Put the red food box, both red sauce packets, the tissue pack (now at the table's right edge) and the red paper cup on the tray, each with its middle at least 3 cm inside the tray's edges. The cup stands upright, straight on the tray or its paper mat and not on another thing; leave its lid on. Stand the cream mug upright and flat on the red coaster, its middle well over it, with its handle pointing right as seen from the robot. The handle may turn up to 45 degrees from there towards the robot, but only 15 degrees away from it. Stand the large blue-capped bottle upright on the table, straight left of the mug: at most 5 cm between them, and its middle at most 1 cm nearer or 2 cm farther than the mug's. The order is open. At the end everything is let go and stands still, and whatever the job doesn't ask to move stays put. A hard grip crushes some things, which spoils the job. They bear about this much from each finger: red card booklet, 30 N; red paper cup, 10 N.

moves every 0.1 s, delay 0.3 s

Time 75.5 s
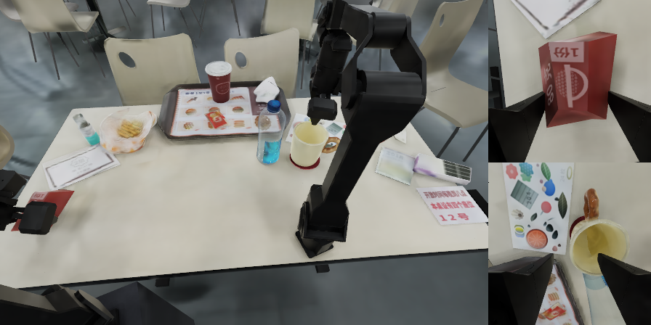C551 R548608371500600501477500403055 L382629311504593535600499491072

hold
hold
hold
L500499503
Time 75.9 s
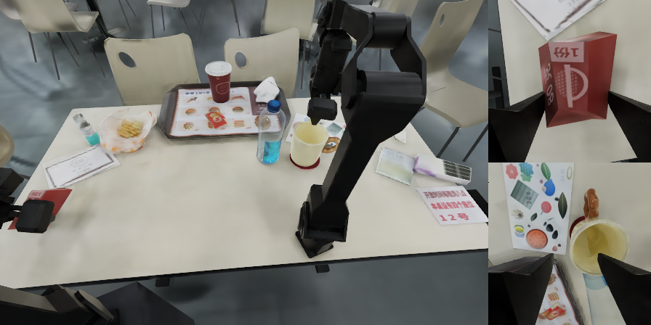C551 R548608371500600501477500403055 L382628311503593535600500491072

L501496511499500499500
L502491522
L504486533498498499500
L509483542497497500500
L515480551497497500500
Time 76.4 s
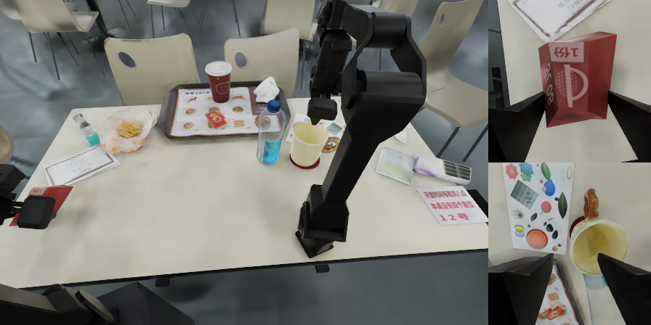C551 R548608371500600501477500403055 L382627314504594535600499490072

L523478557498497500500
L532477561498497500500
L542476562499496501500
L552476561500496501500
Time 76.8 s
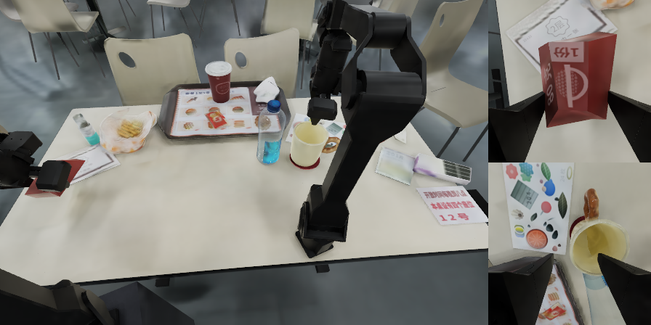C551 R548608371500600501477500403055 L387621331503595531600499493072

L559477556501496501500
L565478550502496500500
L567479542503496500500
L566482533503496499500
